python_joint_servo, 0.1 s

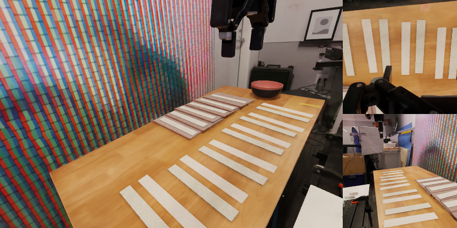R joints 24 -10 23 -120 3 112 46, 345 375 354, 1 0 -100, 1 100 0, 83. Camera 187 673 396, 71 -56 -43, -65 -76 -9
arm.servo_j([0.412, -0.181, 0.393, -2.099, 0.057, 1.948, 0.801])
arm.gripper.move(0.083)

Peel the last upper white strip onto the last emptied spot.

arm.servo_j([0.418, -0.247, 0.378, -2.147, 0.088, 1.918, 0.755])
